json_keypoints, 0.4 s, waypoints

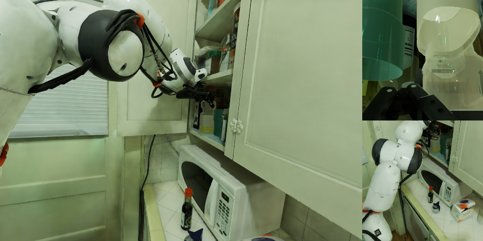R 824 117 519, 71 -18 -68, 23 97 -1, 63. Camera 134 -337 525, 71 69 -12, 70 -71 7
{"arm": {"points": [737.9, 137.9, 600.3, 813.8, 76.5, 519.3, 833.2, 156.8, 518.7]}}

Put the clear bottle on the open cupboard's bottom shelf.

{"arm": {"points": [738.3, 136.3, 600.6, 811.9, 64.1, 518.8, 835.9, 169.3, 518.8]}}
